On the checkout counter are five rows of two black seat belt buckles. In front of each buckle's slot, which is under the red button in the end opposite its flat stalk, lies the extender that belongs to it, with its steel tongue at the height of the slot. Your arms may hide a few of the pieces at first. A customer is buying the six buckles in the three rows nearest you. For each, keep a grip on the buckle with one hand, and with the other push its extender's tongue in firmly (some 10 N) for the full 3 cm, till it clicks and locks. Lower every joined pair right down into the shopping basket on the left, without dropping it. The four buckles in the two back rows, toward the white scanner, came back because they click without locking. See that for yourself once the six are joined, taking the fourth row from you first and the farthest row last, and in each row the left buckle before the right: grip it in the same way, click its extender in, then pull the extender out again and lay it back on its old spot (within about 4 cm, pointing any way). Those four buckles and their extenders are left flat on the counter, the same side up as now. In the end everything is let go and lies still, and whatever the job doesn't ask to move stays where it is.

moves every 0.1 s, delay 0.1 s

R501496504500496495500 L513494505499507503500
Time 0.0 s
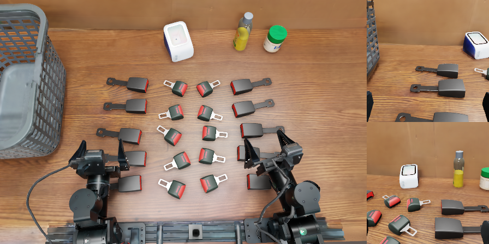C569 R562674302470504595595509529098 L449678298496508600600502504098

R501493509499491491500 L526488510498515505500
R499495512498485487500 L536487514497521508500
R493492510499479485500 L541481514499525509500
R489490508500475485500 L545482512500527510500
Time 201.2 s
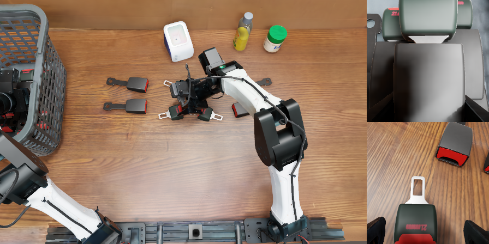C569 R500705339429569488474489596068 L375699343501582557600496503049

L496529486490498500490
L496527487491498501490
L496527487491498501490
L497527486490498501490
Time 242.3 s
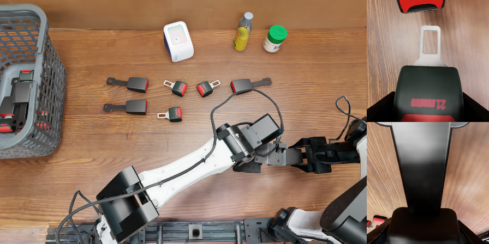C569 R591698292448584512508518402049 L556688291541591510492514401051

R500492490506498505490 L508488493505492501490
R499492492506498504490 L506491496504493501490
R498493494506498503490 L504494499504493501490
R497493494505499503490 L504495500504493501490
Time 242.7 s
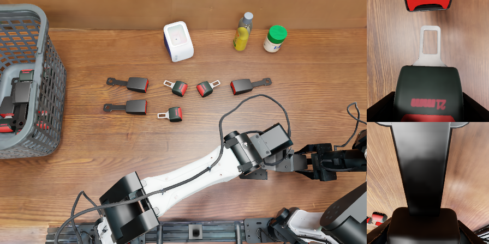C569 R593698288446583513507520402049 L558686287539591512496515401051

R496493496504499503490 L503495501504494501490
R494493500503499503490 L502496501505494500490
R492493504501500504490 L500497501506494500490
R491492506501501504490 L499498501506494500490
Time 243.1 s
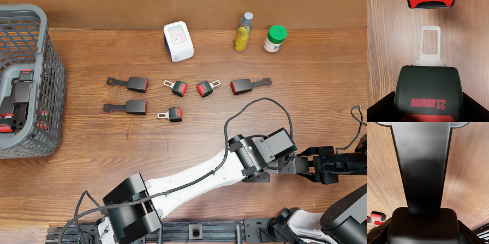C569 R594698286446583514507520402049 L559686285537592514498515401051

R492492506501501504490 L497499502505495500490
R493493506501501504490 L495500502504496501490
R493493506502500503490 L494499503504496501490
R493493506502500503490 L495499503504497501490
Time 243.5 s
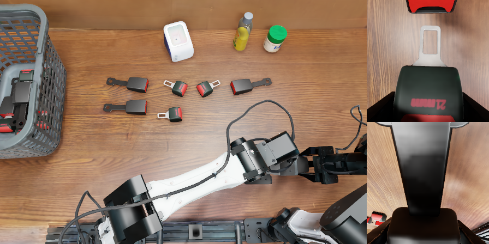C569 R594697286445583513505519402049 L560686285537591516500517401051

R493493506502500503490 L495499502503497501490
R494493506503500503490 L495499502503497500490
R495493506503500503490 L496498501503497500490
R497494506503501502490 L497495501
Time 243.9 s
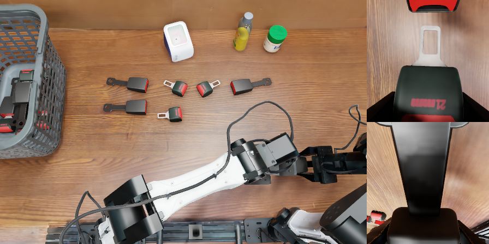C569 R593697286444582512505519402049 L559688285536592518501518402051

R499495505503500501490 L499491501
R500496504 L500491501
R500497502 L500492501
L500495500
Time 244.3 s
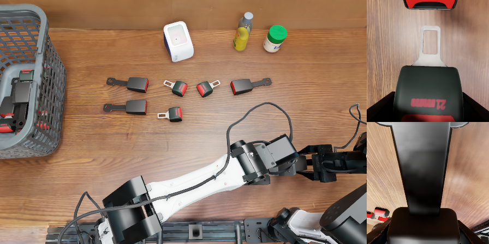C569 R592696287443581514505521402049 L559687285535591520503520402051

hold
hold
hold
hold
hold
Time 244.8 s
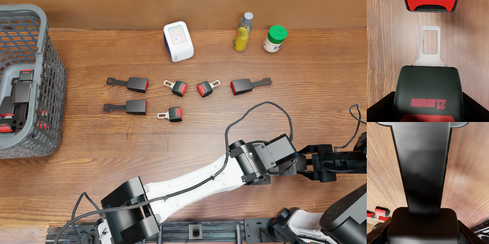C569 R592696287443581515504521402049 L559686285536591520503521402051

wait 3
R497500501500499501490
R494499502500498501490 L500500501499499500490
R492499503499497501490 L500500501499498499490
R493499503
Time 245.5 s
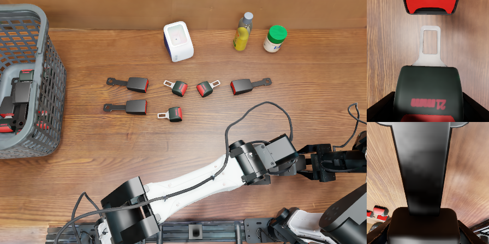C569 R591696288443581513507521402049 L559686285536591520503520402051

R493499503499498502490 L500500502499497499490
R492500502 L499500502499497500490
R492500502499499502490 L499500502499497500490
R495501501
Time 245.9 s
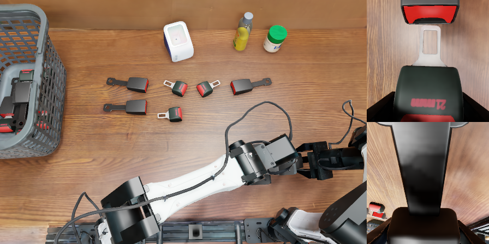C569 R588695289442580511511521403049 L559686285536591520506520402051

R498501501
hold
hold
hold
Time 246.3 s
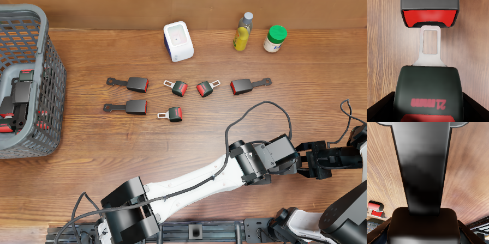C569 R588695289441580511511521403049 L559686285536591520507519402051

hold
hold
hold
L502499500
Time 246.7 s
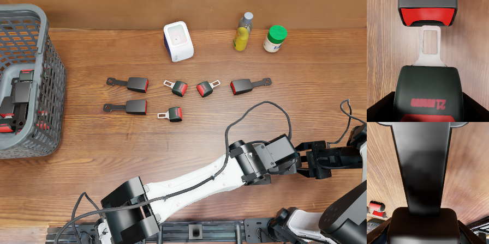C569 R588695289441580511510521403049 L559686285536591520507519402051

L502499500
L502499501
L502499501
L502499501
hold
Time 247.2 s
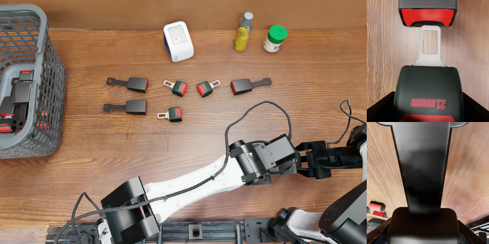C569 R587695289441580511510521403049 L559686285536591520507519402051

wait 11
R499499500501501501490 L499502501501499500490
R498499501 L499502502502499501490
R498498502 L498502503
R498498502501502502490 L497502504502499501490
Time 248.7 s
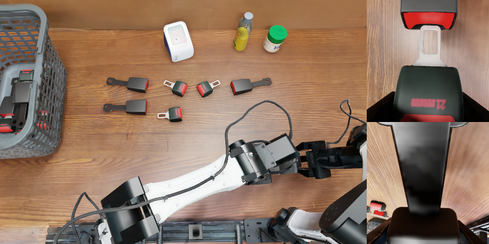C569 R587695289440579511509521403049 L559686285536591521507520402051

R498498501 L498502503
L498502502
L499502502
L499502501
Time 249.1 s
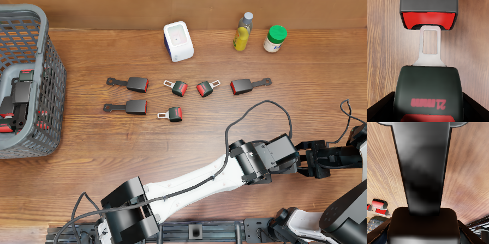C569 R587695290439579512509522403049 L559686286536591522508521402051

L499502501
hold
L499502500
L499502500
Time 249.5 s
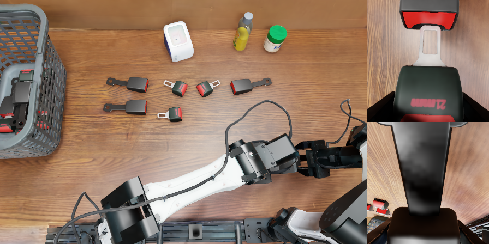C569 R587695290439578512508522403049 L559686286536591523508521403051

L499502500
L498502499
L499502499
L499502499
L498502499
L498502500
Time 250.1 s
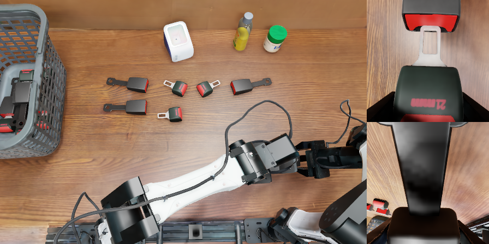C569 R586695290439578512508522403049 L559685286536591523508521403051

L499502500
hold
hold
R495500501499498500490 L499500500501499500490
R489500501499496501490 L499500501
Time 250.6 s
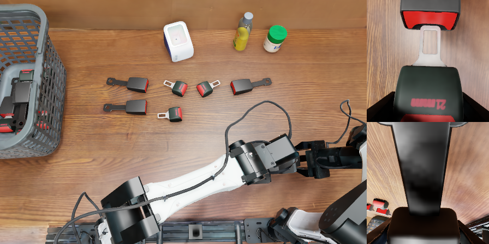C569 R586695290439578513508522403049 L559686286535591523508521403051

R484497502499496503490 L500499502
R480494502499496506490 L501498502
R474489503500498510490 L507497499500501497490
R469485504500499514490 L513496496500502495490
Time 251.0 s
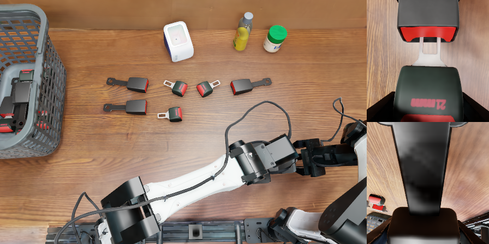C569 R582694290436577509511521403049 L559686287535591524508522403051

R469483504501501516490 L518496493499503493490
R467479504501502520490 L522496490497504492490
R462475504501503524490 L528495487496506490490
R459472505502504526490 L533494483495507488490
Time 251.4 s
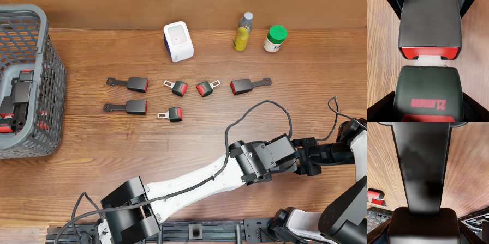C569 R580693290434575508512521403049 L559686288536590526509524403051

R459472505502504526490 L532494483495507489490
R460473505501504525490 L532494483494507489490
R466478505501503521490 L525495486495505491490
R472481504502503518490 L520496488496504493490
R475484504502502515490 L517496490497504494490
R478486504501501513490 L514497492497503495490
R480487503501501512490 L512497493497503496490
R483489503501501510490 L510497494498502496490
R485490503501501509490 L508497495498502497490
R488492503501500507490 L506497496498501498490
R490493503501500505490 L504497497
R490494503501500505490 L504497497499501498490
R490493502501500506490 L504497497
R490493502501500506490 L504497497
R490494502501500506490 L504497497
R490493503501500506490 L504497497
R490493503501500506490 L504497497
R490494503501500505490 L503497497
R491494503501500505490 L503497497
R491494502501500505490 L504497497
R491494503501500505490 L504497497
R491494503501500505490 L504497497
R499500501500499500490 L498499499500500501490
R506505499499498495490 L491501502501499504490
R515510497499498490490 L485501505502497507490
R524514496498497486490 L479501508503496509490
R532516496497497482490 L475500510504495510490
